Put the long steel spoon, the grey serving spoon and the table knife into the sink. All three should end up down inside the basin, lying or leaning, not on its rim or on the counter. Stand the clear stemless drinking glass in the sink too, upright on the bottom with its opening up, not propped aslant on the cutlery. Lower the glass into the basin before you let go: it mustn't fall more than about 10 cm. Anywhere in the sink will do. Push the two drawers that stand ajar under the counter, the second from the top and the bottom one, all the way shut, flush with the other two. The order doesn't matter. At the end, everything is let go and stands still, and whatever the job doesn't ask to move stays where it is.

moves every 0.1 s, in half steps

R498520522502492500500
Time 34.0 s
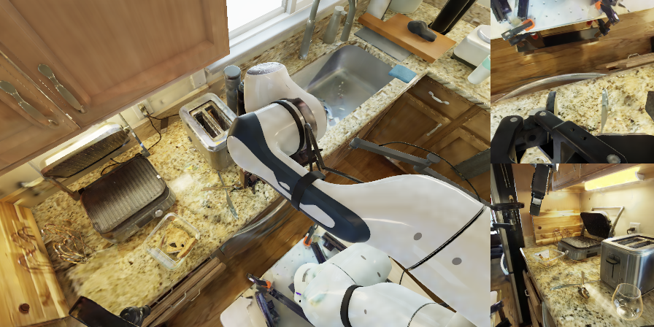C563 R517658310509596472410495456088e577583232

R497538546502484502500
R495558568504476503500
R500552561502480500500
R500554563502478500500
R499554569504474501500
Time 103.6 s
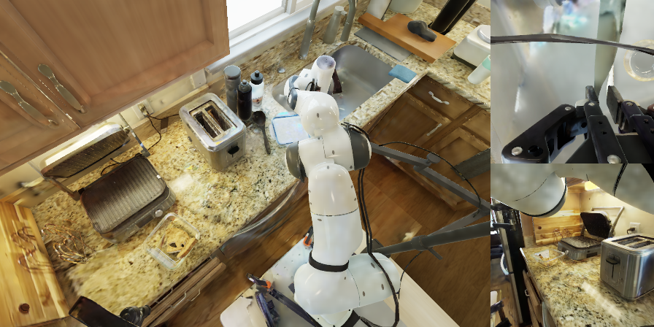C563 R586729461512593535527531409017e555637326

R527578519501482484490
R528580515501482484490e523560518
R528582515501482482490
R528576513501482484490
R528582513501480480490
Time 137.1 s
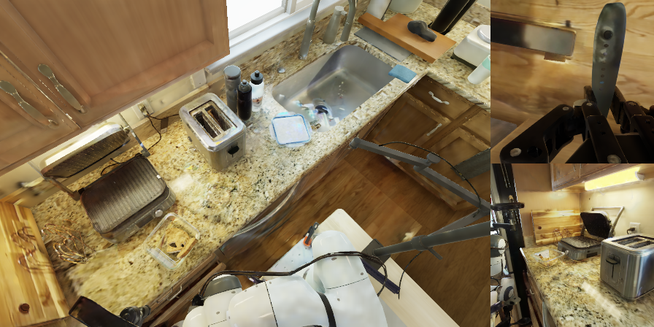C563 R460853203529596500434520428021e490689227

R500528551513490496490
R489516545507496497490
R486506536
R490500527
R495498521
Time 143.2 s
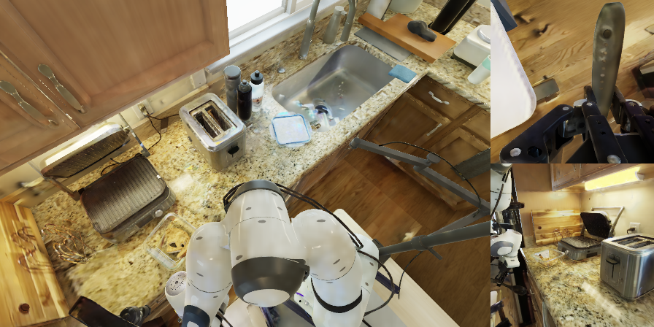C563 R463760213512591460402504478021e509605267

R600406557522496479490
R602400559522496479490
R608396560522494477490
R619386568523494473490
R619376578525492472490
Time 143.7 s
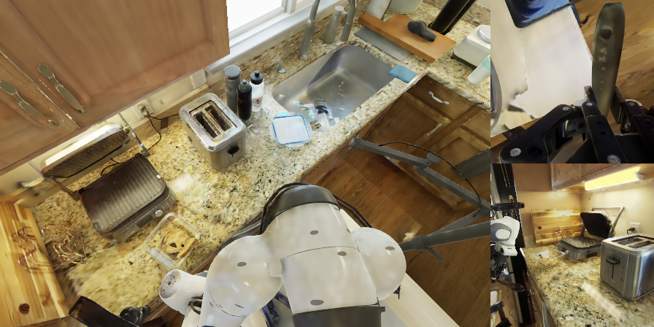C563 R479743222529591471406522474021e528589256

R591406563521496481490
R585406574520492487490
R585406587520486487490
R584400609515474496490
R576394622509462508490
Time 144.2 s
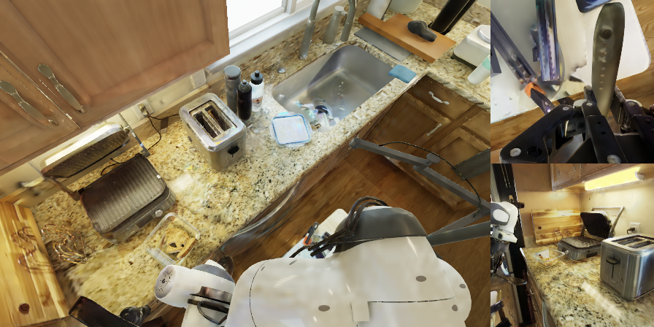C563 R490726235540590483411533468021e549582244

R564392634503454517490
R559394637503452521490
R555398636500450522490e652520411
R551402634498450522490e635526418
R552404632499448520490
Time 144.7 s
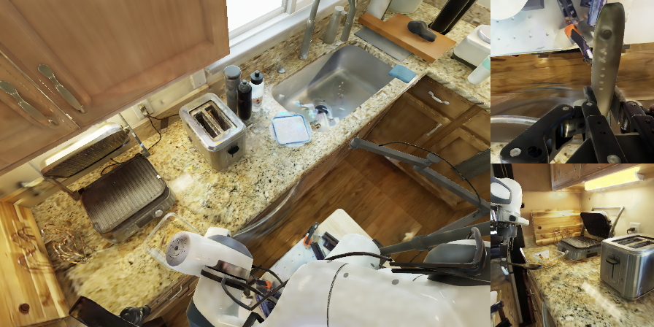C563 R495707260532595494421523442021e572582234

R550406628499448520490
R547408623497448520490
R546408619497450520490
R538436577498464514490
R530460537497478508490
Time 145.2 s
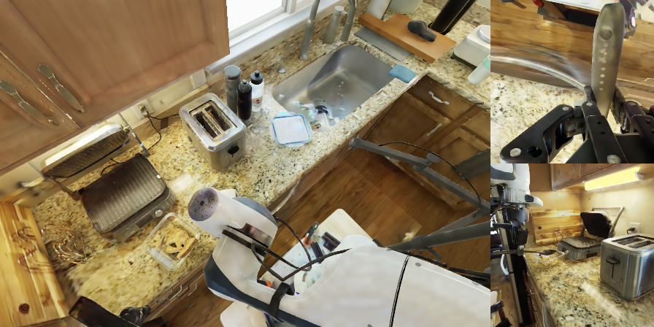C563 R500692283521598501438514423021e584586228

R521480505498488502490
R519490495498490500490
R517492495498492498490
R517494495498492498490
R515492496
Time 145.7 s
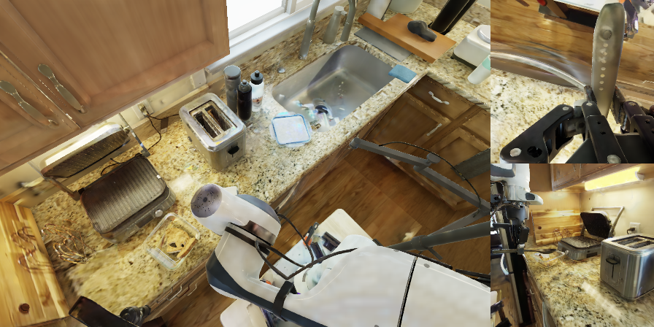C563 R501691283521598501441513420021e585586227

R511494498
R508496499
R506498499
R504502501
R502506500
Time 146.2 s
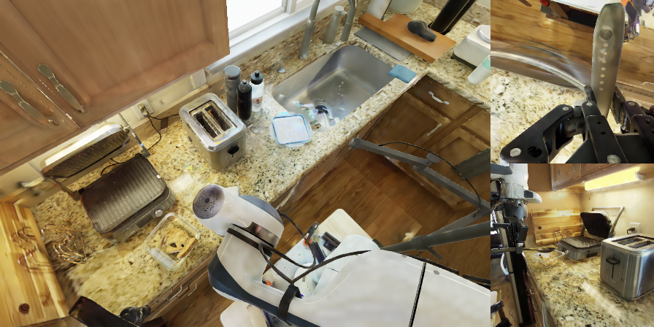C563 R502690283521598501442514420021e587587226

R500506500
R498504500
R496502499
R496502499
R496502499
R496502499
R496502499
R496502499
R496502499
R496502499
hold
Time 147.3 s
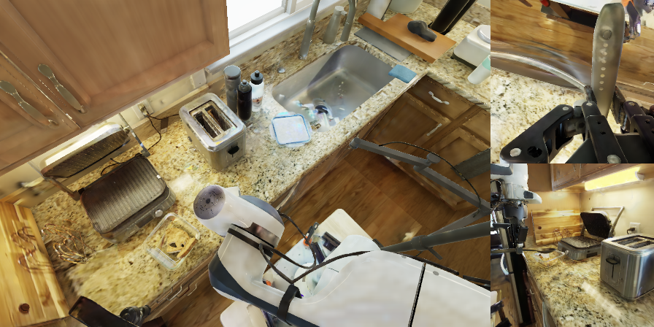C563 R503690283521598502442514420021e587587226

hold
hold
R504492527500492502490
R510484554500482502490
R517476582502474502490
R518476578502478500490
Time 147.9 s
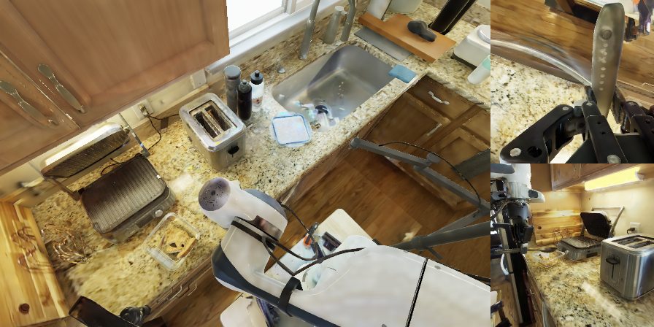C563 R504690289519598503449513415021e587587226

R517470582504476501490
R514468587504472501490
R515464596504468501490
R513470581504476499490
R515470585504476499490
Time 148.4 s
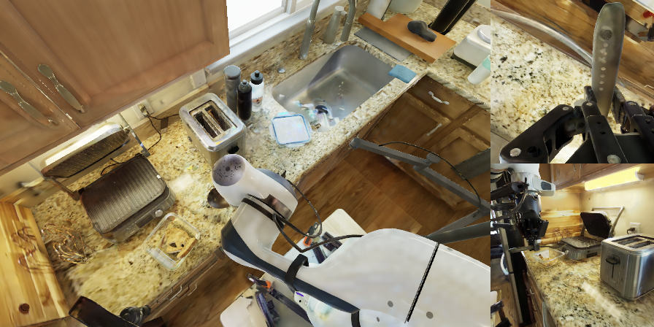C563 R507685303515599508464513408021e587587227

R514472589504472499490
R514470600504470499490
R512476587503476496490
R514478589503476496490
R515478596503474494490
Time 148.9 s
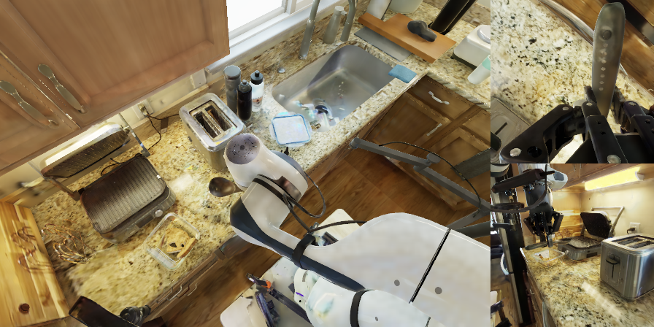C563 R510680317511599513481515403021e587587229

R518478604503470494490
R516482590501476494490
R520484592501476496490
R523484597503474494490
R528484606505470495490
